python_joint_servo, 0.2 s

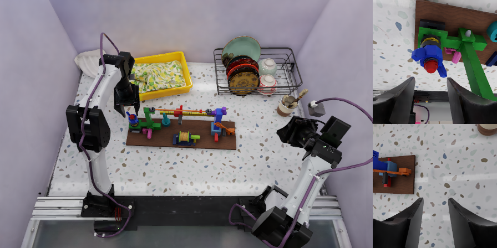R joints -38 50 49 -45 -38 -13, 235 -359 200, 81 16 -57, -2 -96 -29, 36. L joints -9 119 113 -85 0 -17, 354 235 141, -2 -1 -100, 13 -99 1, 47. Camera -159 8 966, 49 -1 -87, 0 -100 1
right.servo_j([-0.663, 0.876, 0.852, -0.789, -0.668, -0.223])
right.gripper.move(0.036)
left.servo_j([-0.163, 2.074, 1.965, -1.475, 0.006, -0.294])
left.gripper.move(0.047)

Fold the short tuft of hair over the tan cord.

right.servo_j([-0.577, 0.981, 0.908, -0.689, -0.402, -0.004])
